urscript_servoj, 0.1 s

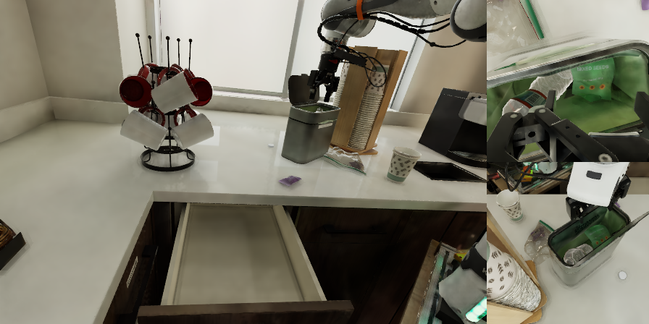R joints -15 23 -10 -78 10 95 -12, 614 -231 249, -5 14 -99, 27 96 13, 81. Camera 167 660 394, 61 -67 -43, -70 -71 11
servoj([-0.2664, 0.3969, -0.1805, -1.3540, 0.1799, 1.6554, -0.2012])
rq_move(21)

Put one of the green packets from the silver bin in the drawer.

servoj([-0.3043, 0.4350, -0.1616, -1.4266, 0.2992, 1.7399, -0.2080])
rq_move(23)
